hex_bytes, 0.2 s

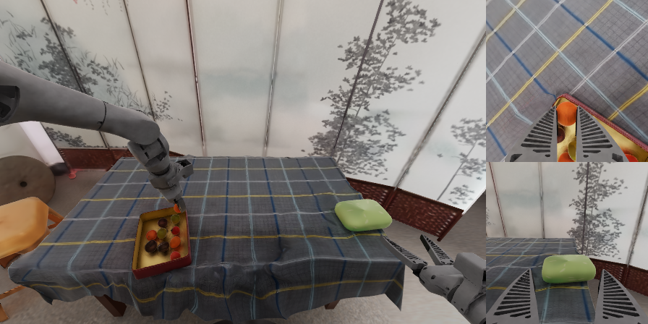R 512 541 368, -2 26 97, 100 0 2, 119. L -241 588 535, 0 97 25, 73 17 -66, 35. Base. Camera 675, 1 57 82, 100 -2 0

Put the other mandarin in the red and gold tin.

80080080080080080002748D6577737BA70F77DBC9800800800
